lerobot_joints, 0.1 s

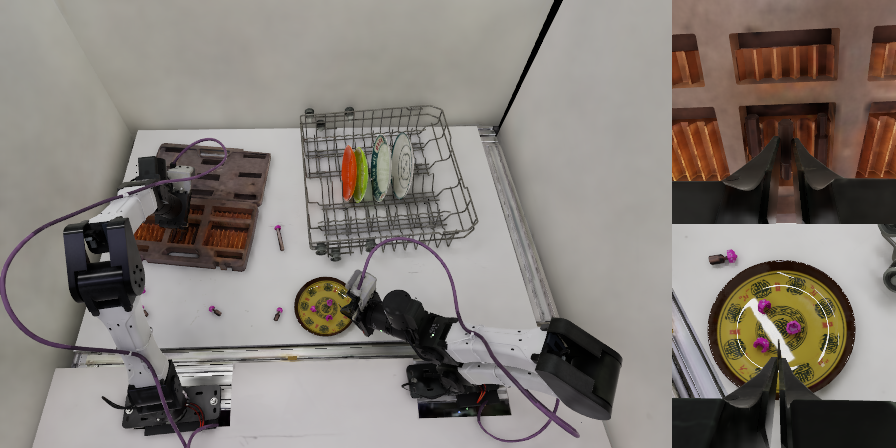R joints 54 55 4 26 0 0, 165 -81 64, 54 74 -40, 81 -59 0, 2. L joints 3 118 83 -32 6 13, 443 320 41, 40 -9 -91, -20 -98 1, 11. Camera -166 -9 984, 52 -7 -85, -10 -99 2
{"right_j1.pos": 54.0, "right_j2.pos": 54.6, "right_j3.pos": 4.1, "right_j4.pos": 26.3, "right_j5.pos": 0.3, "right_j6.pos": 0.1, "right_grip.pos": 3, "left_j1.pos": 3.0, "left_j2.pos": 117.5, "left_j3.pos": 83.0, "left_j4.pos": -32.4, "left_j5.pos": 6.3, "left_j6.pos": 13.2, "left_grip.pos": 13}

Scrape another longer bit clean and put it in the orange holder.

{"right_j1.pos": 54.0, "right_j2.pos": 54.6, "right_j3.pos": 4.1, "right_j4.pos": 26.3, "right_j5.pos": 0.3, "right_j6.pos": 0.1, "right_grip.pos": 0, "left_j1.pos": 2.8, "left_j2.pos": 117.2, "left_j3.pos": 82.4, "left_j4.pos": -32.0, "left_j5.pos": 5.8, "left_j6.pos": 12.7, "left_grip.pos": 0}
